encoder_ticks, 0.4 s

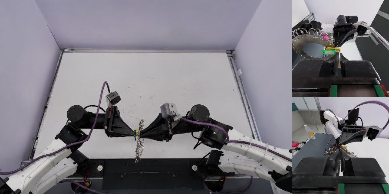R joints 61 50 42 10 -37 2, 59 15 318, -13 99 2, 99 13 -2, 2. L joints -36 39 27 22 58 -97, 66 58 323, -7 -99 8, -1 8 100, 3. Camera -172 9 946, 52 0 -86, -1 -100 0
2740,2614,2520,2156,1631,2072,2,1641,2491,2352,2294,2708,941,3

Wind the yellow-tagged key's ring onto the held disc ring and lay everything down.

2741,2606,2527,2150,1625,2062,0,1637,2489,2361,2293,2691,947,0
